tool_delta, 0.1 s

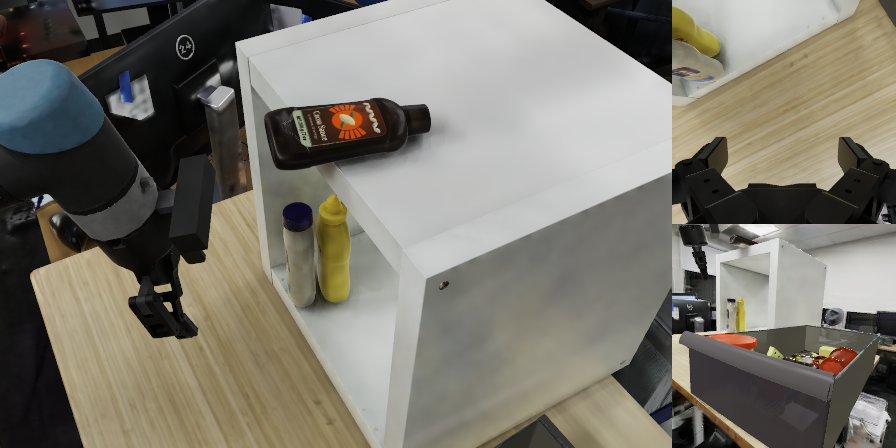R -157 584 465, 24 96 13, 3 13 -99, 85. Camera 847, 0 72 70, 100 0 0

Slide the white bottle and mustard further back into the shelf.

R533462545509519482500
